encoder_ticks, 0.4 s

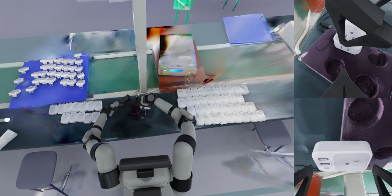R joints -49 16 -56 -73 -67 -27 -65, 557 -24 82, 35 -7 -93, 22 97 1, 90. L joints -30 26 -33 -64 15 -5 -58, 559 72 67, 20 -84 -50, -97 -22 -1, 0. Camera -138 -11 1255, 54 -2 -84, -7 -100 -2
1485,2234,1408,1216,1290,1746,1304,90,1704,2343,1675,1324,2220,1996,1382,0

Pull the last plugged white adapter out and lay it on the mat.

1492,2222,1411,1241,1271,1741,1321,90,1706,2336,1678,1333,2214,1991,1380,0
